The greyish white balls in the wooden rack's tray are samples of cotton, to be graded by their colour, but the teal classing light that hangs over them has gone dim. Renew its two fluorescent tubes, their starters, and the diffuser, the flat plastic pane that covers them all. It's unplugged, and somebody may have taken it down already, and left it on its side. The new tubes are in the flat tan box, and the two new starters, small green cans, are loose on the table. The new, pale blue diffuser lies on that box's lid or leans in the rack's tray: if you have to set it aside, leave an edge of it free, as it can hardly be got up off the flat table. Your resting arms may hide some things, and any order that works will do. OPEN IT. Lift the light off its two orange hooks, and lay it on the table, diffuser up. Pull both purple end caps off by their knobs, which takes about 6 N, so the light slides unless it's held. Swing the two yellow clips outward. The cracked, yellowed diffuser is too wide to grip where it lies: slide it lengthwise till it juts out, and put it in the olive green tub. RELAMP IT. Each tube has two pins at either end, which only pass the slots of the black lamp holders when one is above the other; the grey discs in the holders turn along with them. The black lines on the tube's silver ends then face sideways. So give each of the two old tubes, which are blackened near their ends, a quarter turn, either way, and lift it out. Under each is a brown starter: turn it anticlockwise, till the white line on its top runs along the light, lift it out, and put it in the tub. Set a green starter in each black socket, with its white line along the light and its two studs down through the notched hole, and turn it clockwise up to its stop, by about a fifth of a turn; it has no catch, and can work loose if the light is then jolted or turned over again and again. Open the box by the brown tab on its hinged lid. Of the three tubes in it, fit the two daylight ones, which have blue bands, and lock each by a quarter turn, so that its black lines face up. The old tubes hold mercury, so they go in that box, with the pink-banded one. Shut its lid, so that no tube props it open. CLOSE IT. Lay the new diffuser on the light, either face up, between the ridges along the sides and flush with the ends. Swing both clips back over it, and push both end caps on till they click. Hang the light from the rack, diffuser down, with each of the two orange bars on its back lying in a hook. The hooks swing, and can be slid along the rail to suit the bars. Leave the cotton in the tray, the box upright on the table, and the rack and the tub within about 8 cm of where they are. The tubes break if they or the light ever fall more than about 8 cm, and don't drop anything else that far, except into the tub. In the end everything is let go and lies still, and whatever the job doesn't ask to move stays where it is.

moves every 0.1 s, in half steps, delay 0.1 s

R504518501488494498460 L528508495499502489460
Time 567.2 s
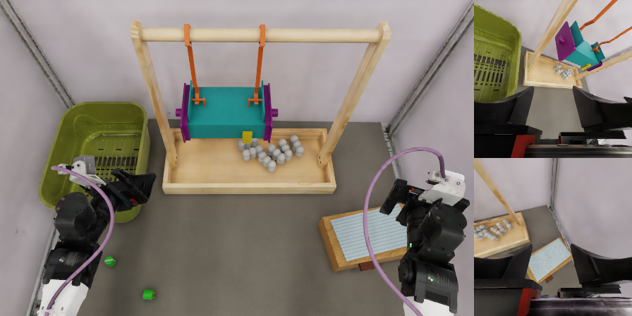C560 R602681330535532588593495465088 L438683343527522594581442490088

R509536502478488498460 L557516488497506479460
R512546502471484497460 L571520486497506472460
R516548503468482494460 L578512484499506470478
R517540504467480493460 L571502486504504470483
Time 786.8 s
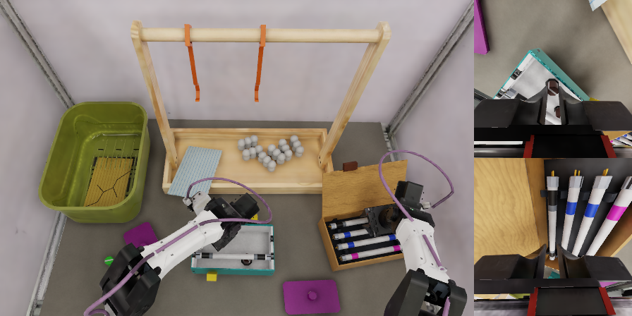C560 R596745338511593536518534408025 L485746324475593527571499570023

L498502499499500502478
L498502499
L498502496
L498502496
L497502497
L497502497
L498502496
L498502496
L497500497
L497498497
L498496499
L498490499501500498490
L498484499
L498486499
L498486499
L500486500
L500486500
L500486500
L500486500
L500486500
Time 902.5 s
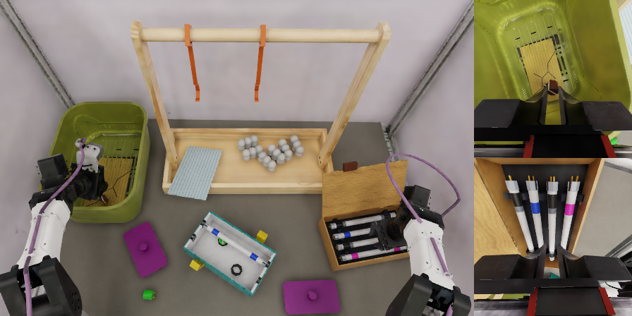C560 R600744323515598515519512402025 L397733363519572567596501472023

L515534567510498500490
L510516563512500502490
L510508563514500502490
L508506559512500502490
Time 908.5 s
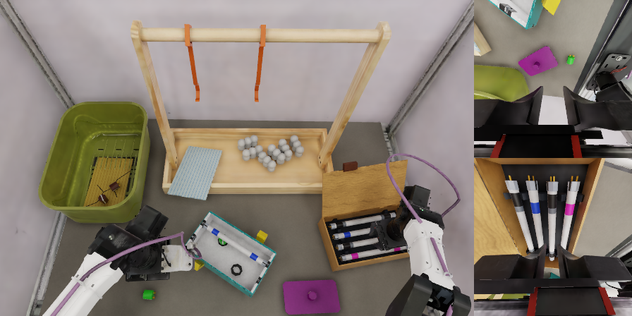C560 R600744323515598515519512402025 L440723298507599509504509400046

L506564458495524509500
L502564460494522508500
L498564462494520508500
L493570455492520509500
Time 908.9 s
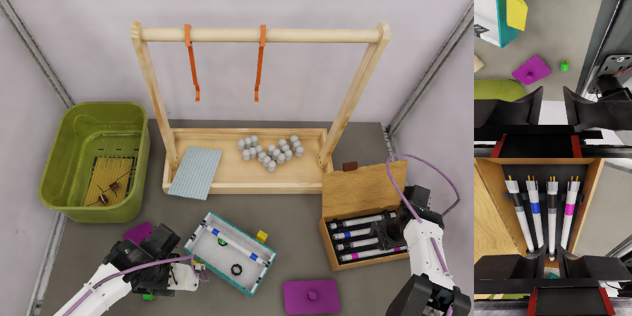C560 R600744323515598515519512402025 L442733293505600506492506401046

L493564455492520509500
L490554465494514508500
L486544476495510506500
L484540479495506506500
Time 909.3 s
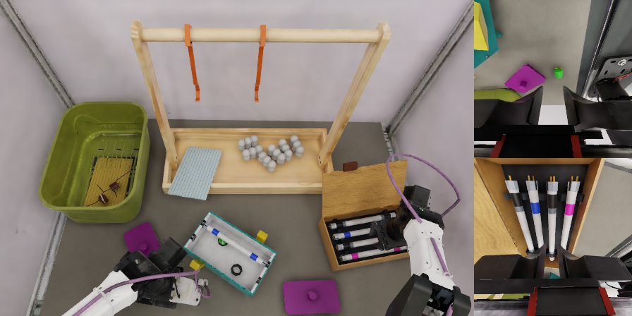C560 R600744323515598515519512402025 L443742288502600503485503401046

L483536480493506505500
L481534479492506506500
L481532476492506506500
L481532476491506508500
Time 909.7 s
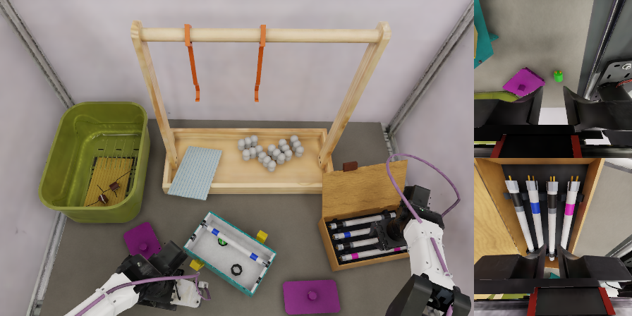C560 R600744323515598515519512402025 L443746288503600504484504401046

L481532473491506508500
L479530475491506508500
L481524476491506508500
L481518476491506508500
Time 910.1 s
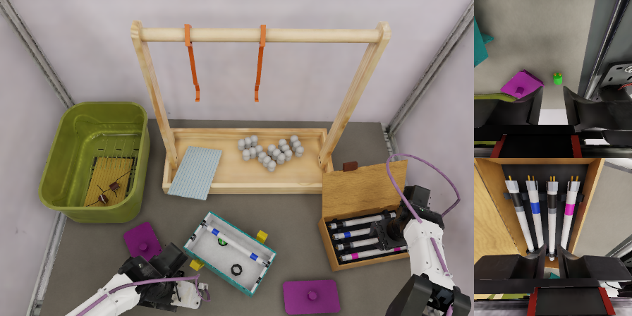C560 R600744323515598515519512402025 L443748287502600503484504401046

L481516479491506508500
L479514478491506508500
L481514476491504508500
L481512479491504508500
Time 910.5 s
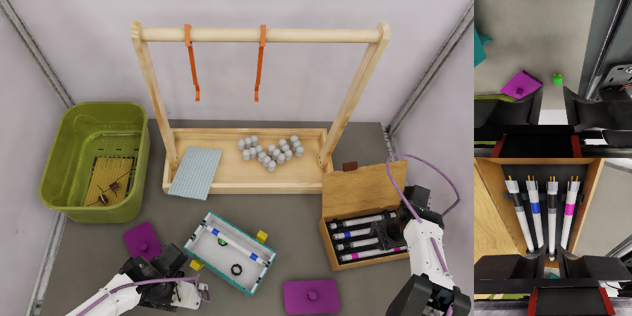C560 R600744323515598515519512402025 L442750287502600502483502402046

L486508483495502506500
L491504490496502505500
L494500492
L495498496
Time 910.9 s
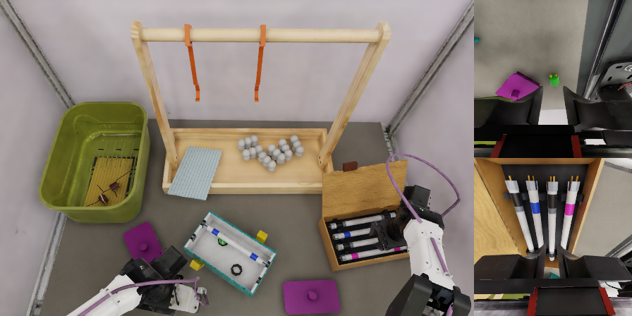C560 R600744323515598515519512402025 L441751285500600500482500402046

hold
hold
hold
hold
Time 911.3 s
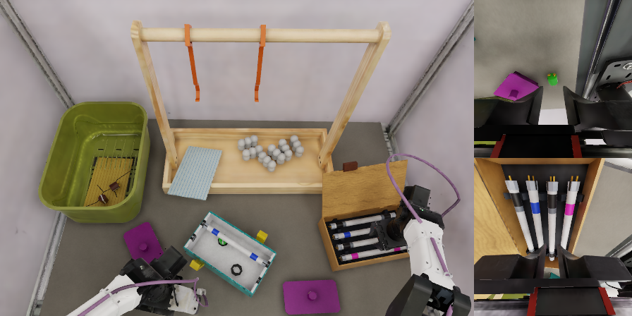C560 R600744323515598515519512402025 L440751284499600499482499402046

hold
L497490500500482500500
L494484498499466502500
L493476499500450500500
L496468505501440498500
L497468510501434498500
L498470512501432498500
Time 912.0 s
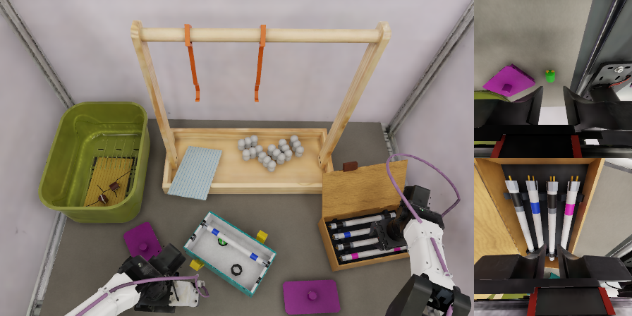C560 R600744323515598515519512402025 L439748284498600498499498400046

L498476509501430498500
L498480509501430498500
L500482510503430497500
L500484513503430497500
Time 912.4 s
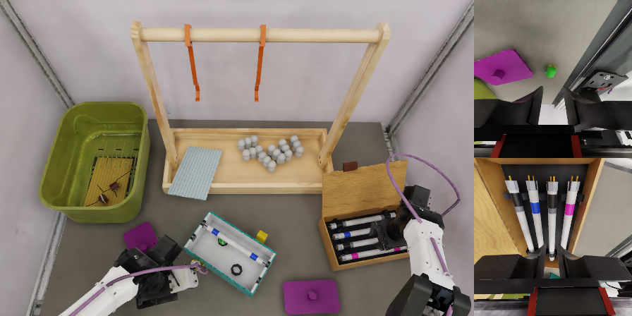C560 R600744323515598515519512402025 L438745285498600498528499404046

L501488514503430497500
L501490514503430497500
L503492515503430497500
L503492515503430497500
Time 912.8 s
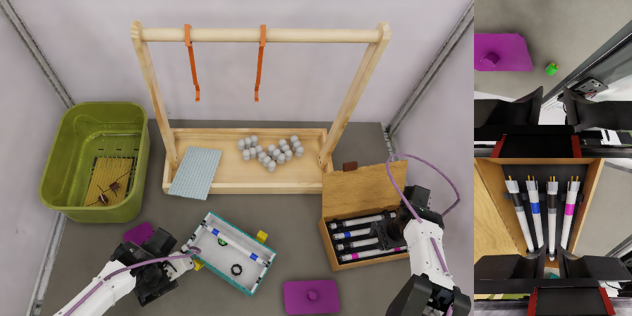C560 R600744323515598515519512402025 L437744286499600498555499417046

L503494518505430497500
L503496518505430497500
L505500519505432497500
L506502524505432497500
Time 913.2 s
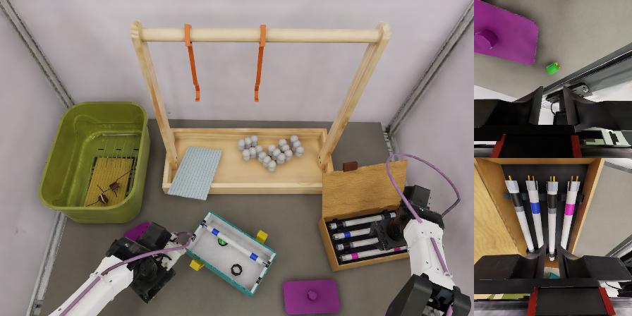C560 R600744323515598515519512402025 L436744287499600497578499437046

L507508526507434495500
L505510528508434496500
L504514529509438495500
L504518524507446495500
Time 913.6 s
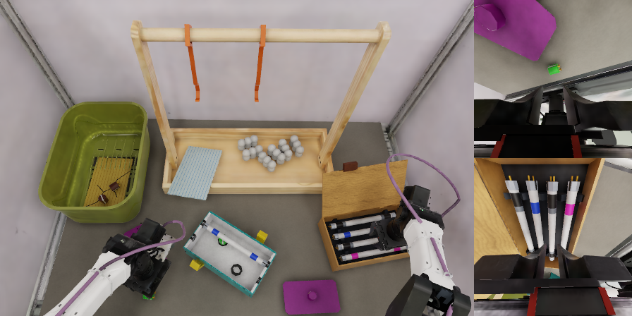C560 R600744323515598515519512402025 L435746288499600497592500461046

L502520520505456497500
L500522513503460497500
L500524510501462498500
L498524509501462498500
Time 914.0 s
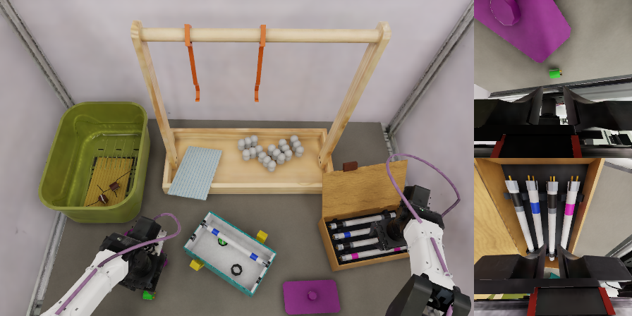C560 R600744323515598515519512402025 L435747289500600498598500480046

L501520508501468498500
L502514510503478497500
L504510511504484498500
L502508510504488498500
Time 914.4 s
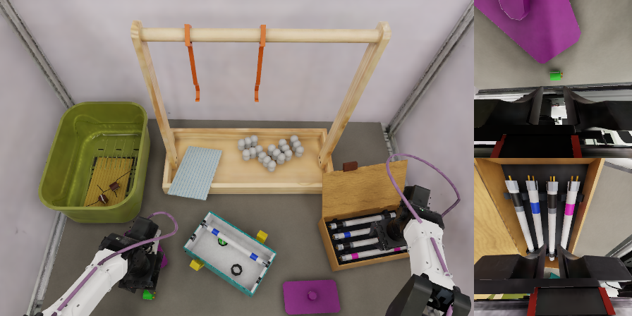C560 R600744323515598515519512402025 L434749289499600497600500490046

L502508507503490497500
L502508507501492498500
L502506507501494498500
L503504505
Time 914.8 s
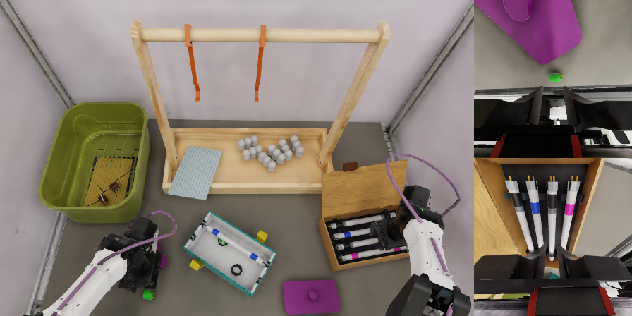C560 R600744323515598515519512402025 L434750290500600498600500494046

hold
hold
hold
hold
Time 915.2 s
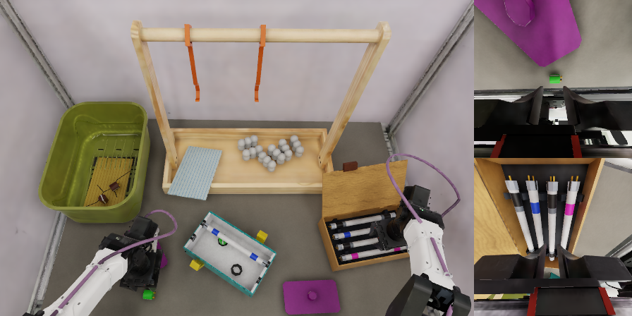C560 R600744323515598515519512402025 L434750291500600499600500495046

hold
L500498497502484501500
L501496496503466503500
L499494494506452502500
L501488496509444502500
L498486499510440503500
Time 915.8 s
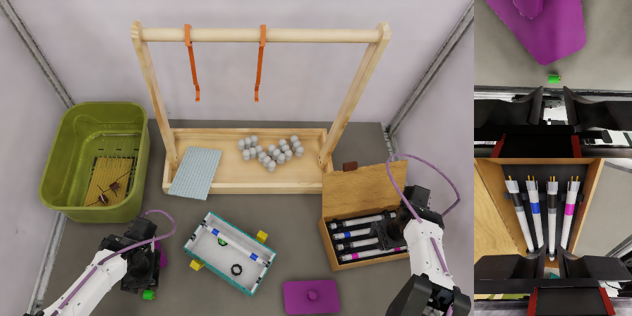C560 R600744323515598515519512402025 L435751290500600499600500509046

L496484499509438505500
L494488498509438505500
L492488494508440506500
L492488491508444506500
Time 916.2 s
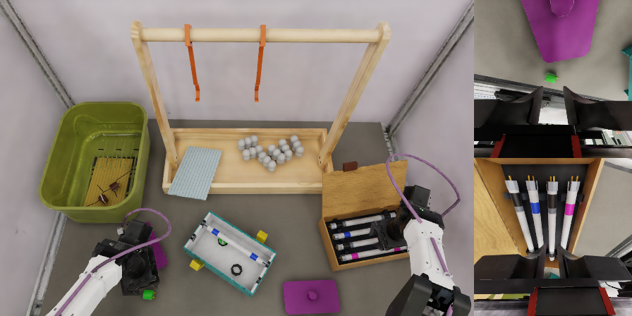C560 R600744323515598515519512402025 L435749290500600504592499539046

L491486492508450506500
L492488491505454507500
L492488491505456507500
L492492491503468505500
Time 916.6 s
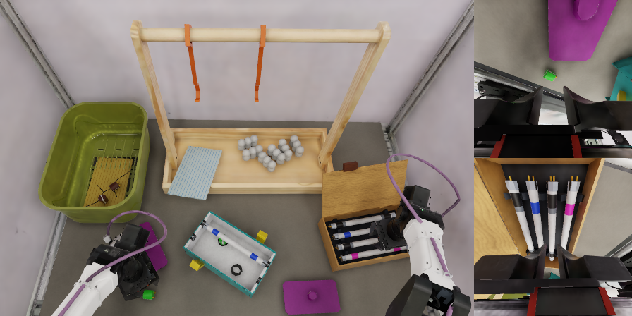C560 R600744323515598515519512402025 L435748290498600507582498557046

L492494491502480507500
L492496494502490507500
L491496495501496506500
L493498496501498506500
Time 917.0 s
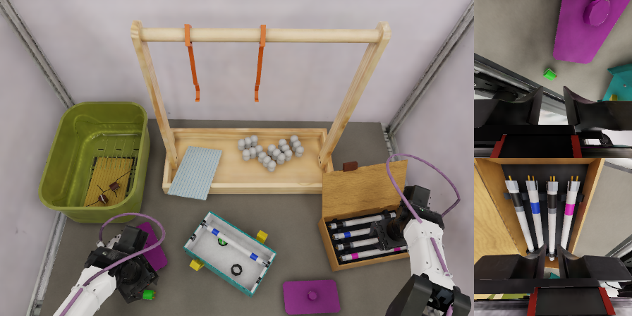C560 R600744323515598515519512402025 L435747289497600507575497566046

L494496495501500506500
L494498495
L495498496
L497498497
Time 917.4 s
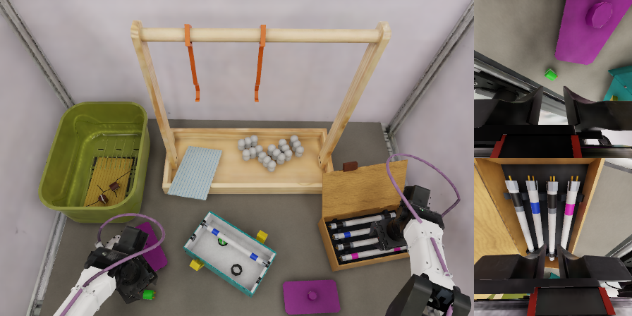C560 R600744323515598515519512402025 L434747289495600508574499567046

hold
hold
hold
hold
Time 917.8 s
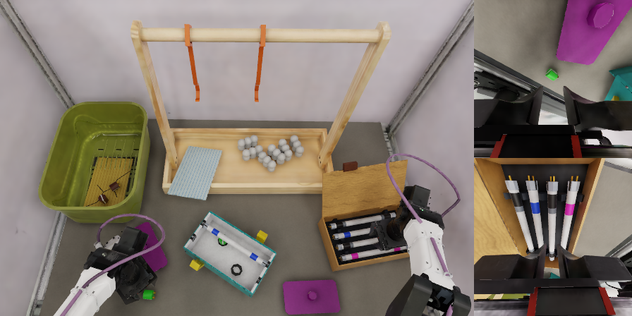C560 R600744323515598515519512402025 L434747288494600507574499567046

L497502503506488508500
L495502503510474516500
L493504502516462524500
L493504502521452528500
L491506498524448530500
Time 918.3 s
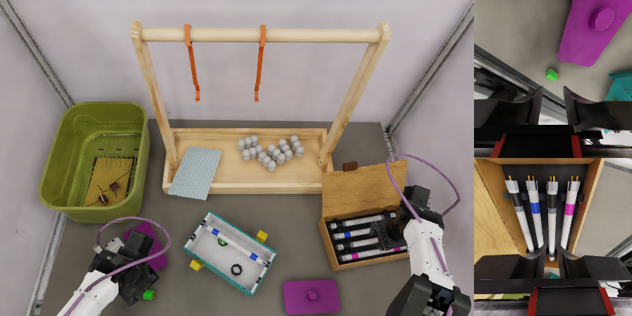C560 R600744323515598515519512402025 L435747288485598512567501574046

L493506496526446532500
L493506496524452530500
L493504496521458528500
L490506497514466524500
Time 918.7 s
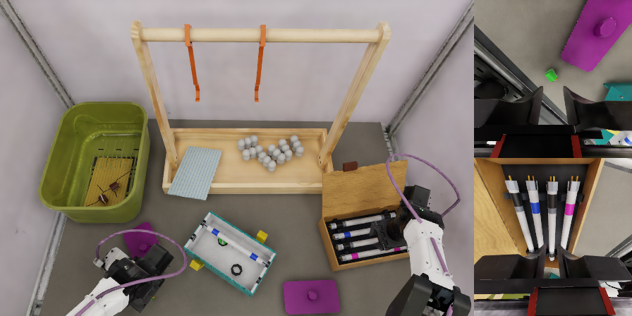C560 R600744323515598515519512402025 L436748287472594518555501583046

L490506497512470523500
L493504496512472523500
L494502498510476519500
L494496501510482513500
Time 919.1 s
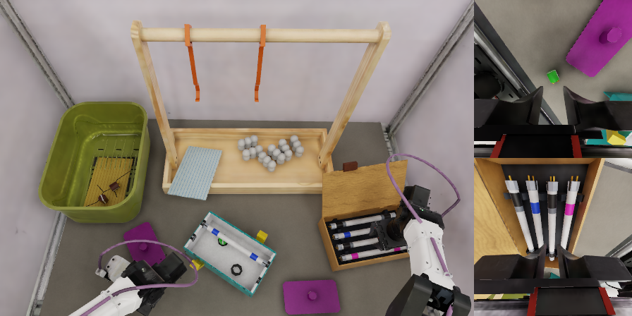C560 R600744323515598515519512402025 L437750285460590519545502589046

L492492506506486508500
L492490509505492507500
L494490508503496505500
L496492507
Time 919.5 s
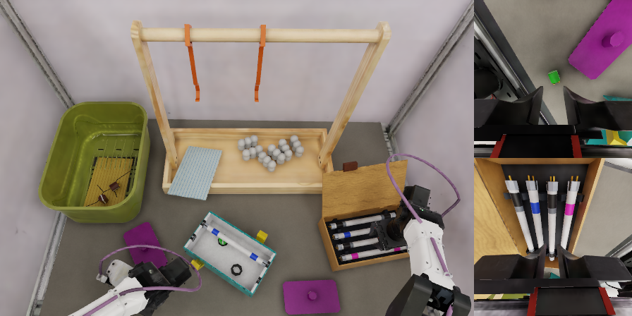C560 R600744323515598515519512402025 L436750285456588519540500592046

L498492506
L499494504
hold
hold
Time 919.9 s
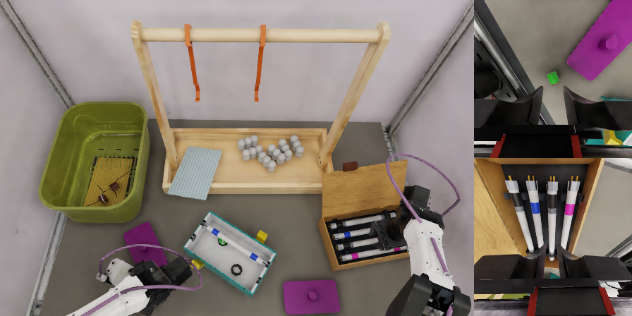C560 R600744323515598515519512402025 L436749285455587519539500592046

hold
hold
hold
L504504498493498484500
L507508498487494469500
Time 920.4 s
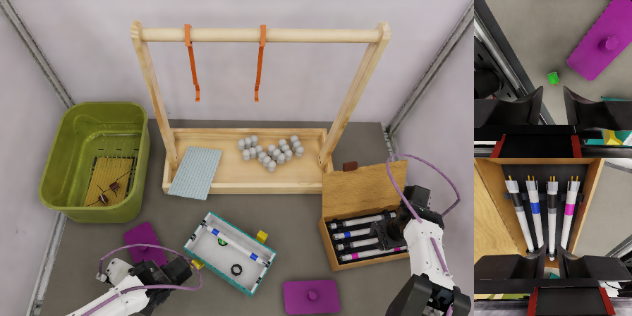C560 R600744323515598515519512402025 L436749285454587519539500592046

L506508499485488456500
L508508496485488449500
L508512491485490449500
L506514489485490449500
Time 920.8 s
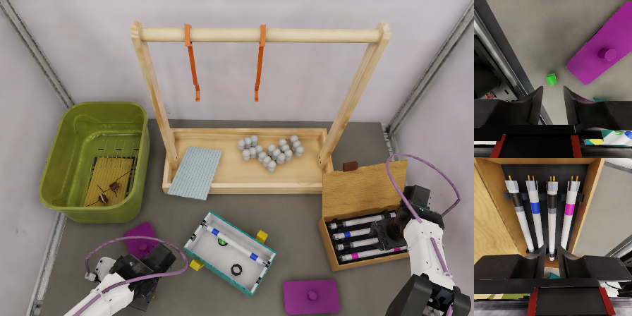C560 R600744323515598515519512402025 L433748287469594511527498596046

L506514492487490453500
L508512494490492458500
L511512496492494462500
L511510496495494465500
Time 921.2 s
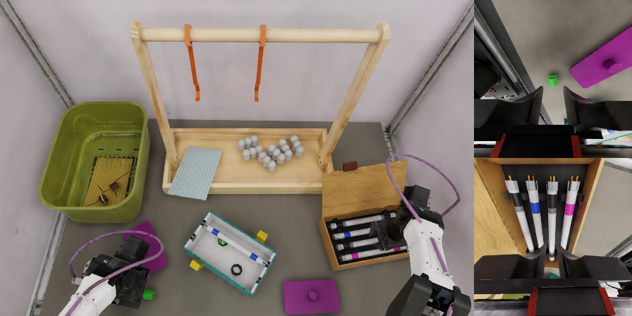C560 R600744323515598515519512402025 L430749287482598504517499599046

L508510499497492466500
L506510499498492467500
L508510499500496472500
L516508500501500477500
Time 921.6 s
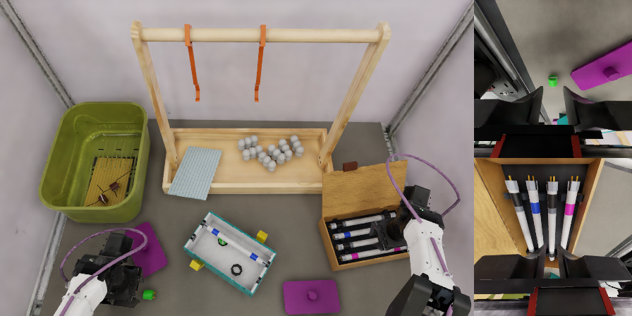C560 R600744323515598515519512402025 L428749287492600500508501600046

L521506499503506481500
L520506501504506485500
L517506501503504487500
L514506502503504490500
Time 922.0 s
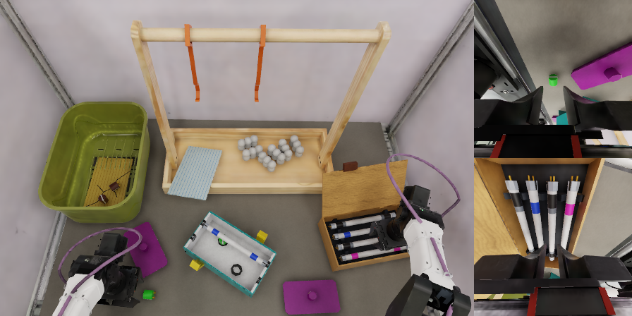C560 R600744323515598515519512402025 L429750286497600499508501600046

L512506502503502490500
L509504502502502494500
L506502502
hold
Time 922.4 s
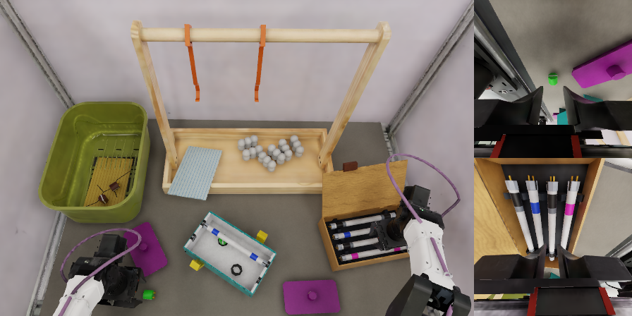C560 R600744323515598515519512402025 L430750286501600500509500600046

hold
hold
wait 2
L501496493499516502500
L502492486499534502500
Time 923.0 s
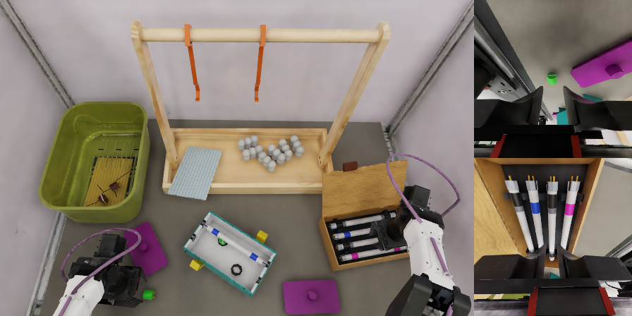C560 R600744323515598515519512402025 L430750287501600501510499600046

L504488483499548502500
L504482480499558502500
L505478481499562502500
L506474487499564502500
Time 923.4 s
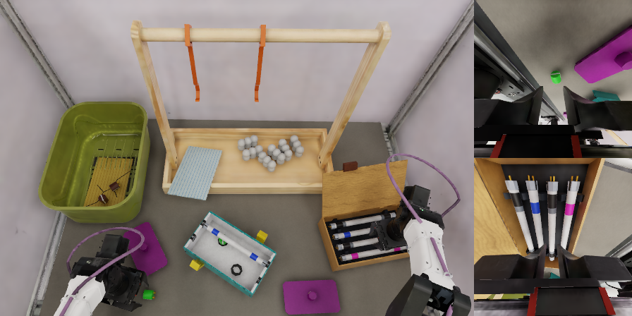C560 R600744323515598515519512402025 L431750284501600499529500596046

L506470492502564501500
L504472495502564501500
L502476494502564501500
L501478493502564501500
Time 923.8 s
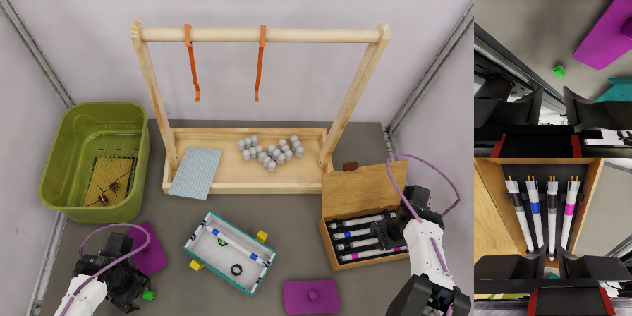C560 R600744323515598515519512402025 L433748283502600499556500583046

L499480494500564503500
L500480497500564503500
L500480500502564501500
L497482500502564501500
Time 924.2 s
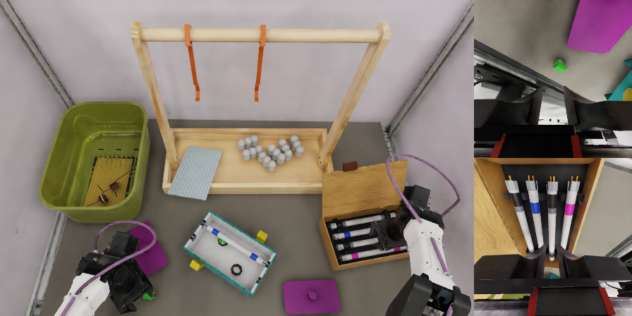C560 R600744323515598515519512402025 L433746281502600499578499562046

L497484500502564501500
L499484502502564501500
L500484503502564501500
L499484504502564501500
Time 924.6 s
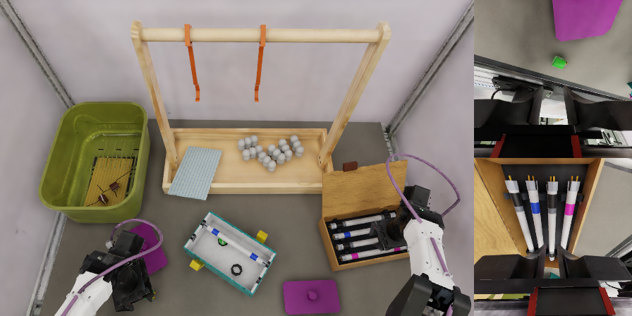C560 R600744323515598515519512402025 L434745280501600499594499533046

L499486504502562501500
L499486507502562501500
L499488507502562501500
L501488508503562503500
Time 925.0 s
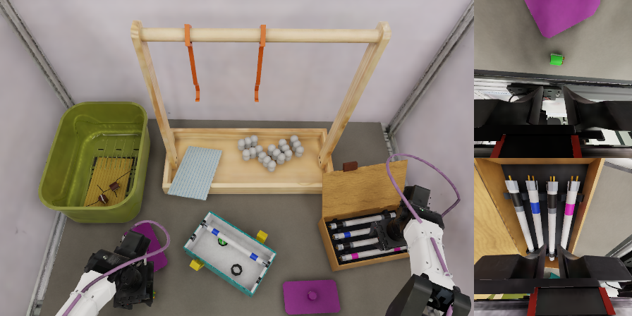C560 R600744323515598515519512402025 L434745279501600498600499504046

L501488511504562501500
L503488513504560501500
L500490516504560501500
L502490517504560501500
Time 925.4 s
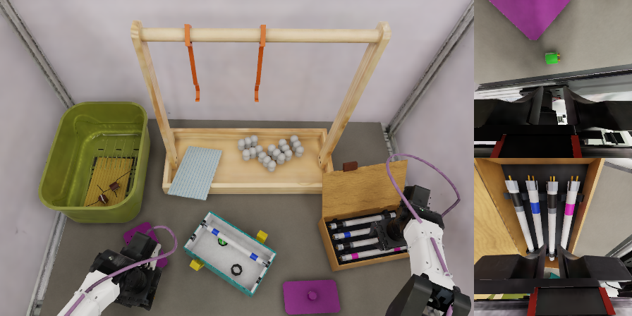C560 R600744323515598515519512402025 L434745279501600498597499476046

L502492520504560501500
L503492521504562501500
L506492524506562499500
L505492525506562499500
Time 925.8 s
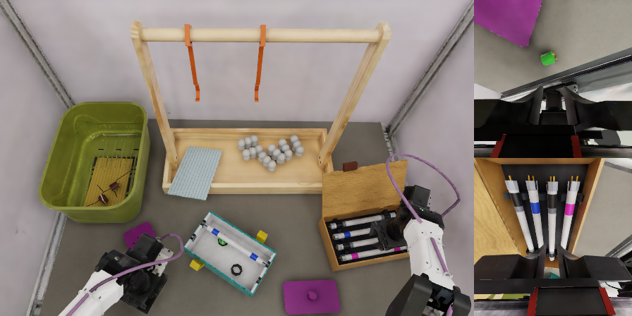C560 R600744323515598515519512402025 L434745279500600496588498453046

L507492526506560499500
L508494528507560498500
L511496530507560498500
L513496529507562498500
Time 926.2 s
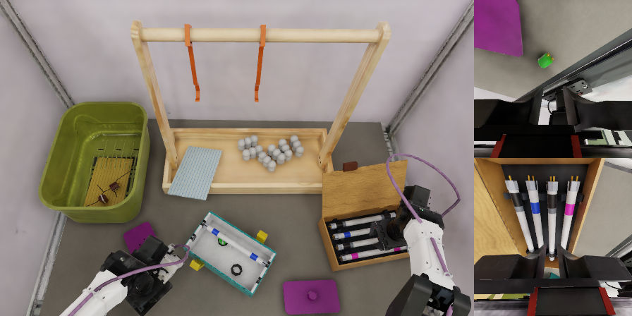C560 R600744323515598515519512402025 L435745279499600496571498430046

L513498529507562498500
L514500527507562498500
L515502528507560498500
L514506527506560499500
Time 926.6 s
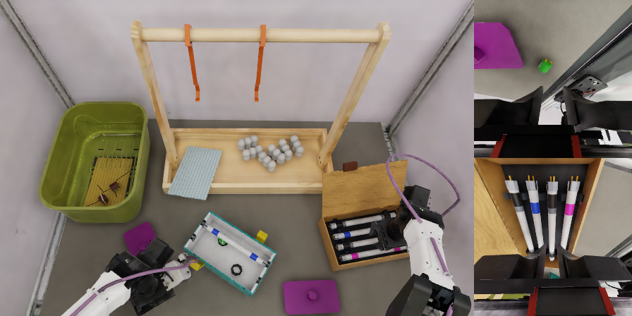C560 R600744323515598515519512402025 L436746281500600497549498413046

L515510526506560499500
L515512523504560501500
L512510517504544501500
L508512515503542503500
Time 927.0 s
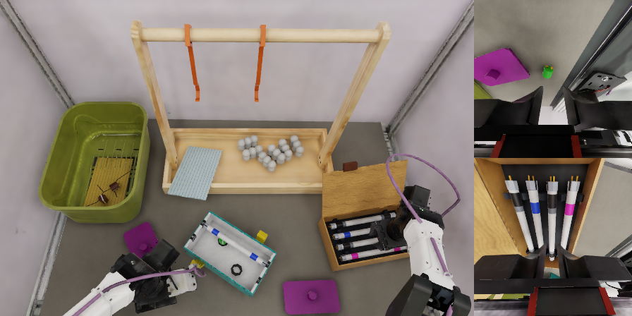C560 R600744323515598515519512402025 L438747283501600499523499403046

L508514512503540503500
L505512509500532503500
L505514509500536503500
L507516511500538503500
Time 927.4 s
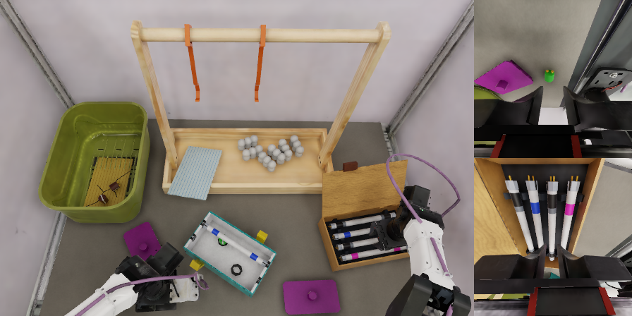C560 R600744323515598515519512402025 L440749284500600499505499400046

L506514508500532503500
L505508507500522503500
L502504507502510501500
L501502506
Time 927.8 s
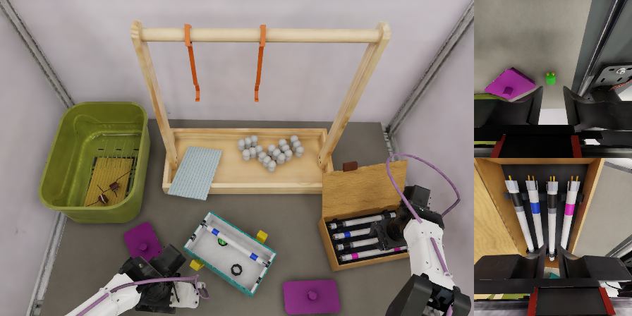C560 R600744323515598515519512402025 L440750284500600498492498400046

L501502506
L499502504
hold
hold
